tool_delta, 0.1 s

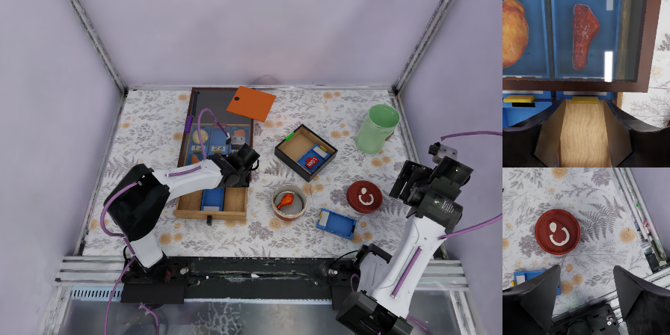R 412 750 343, 30 72 63, 90 0 -43, 64. L -72 910 469, 1 83 56, 100 1 -3, 45. Camera 966, -2 87 49, 100 2 0

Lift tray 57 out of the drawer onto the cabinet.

R500500500500500500501 L502500500501501500501
